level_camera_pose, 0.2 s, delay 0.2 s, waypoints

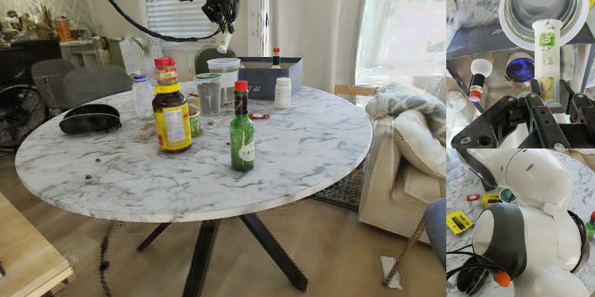R 14 30 961, 27 88 38, -81 0 58, 27. Camera 280, -2 44 90, 100 5 0
R503507490527588538419500558027

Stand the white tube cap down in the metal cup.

R501520487536579550419500558000
